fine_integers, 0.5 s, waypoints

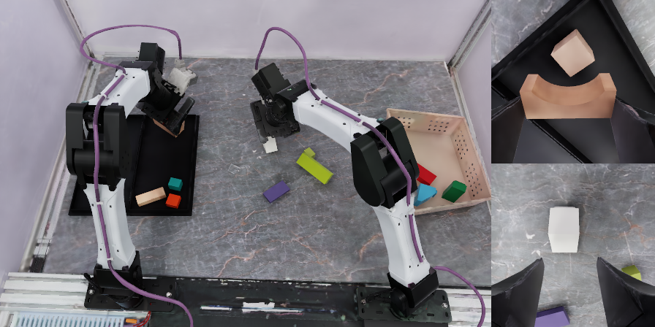R 414 -14 65, 42 14 -90, 33 -94 1, 53. L 451 277 57, 29 -17 -94, -57 -82 -3, 78. Camera -184 24 955, 50 3 -87, 4 -100 -1
41450,-1437,6470,-29509,-5037,-6962,5292,45102,27709,5721,28845,-9149,5144,7831

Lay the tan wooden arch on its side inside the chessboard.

42774,-350,7074,-29276,-4803,-7803,5364,44142,27813,2927,28663,-9339,4347,3784
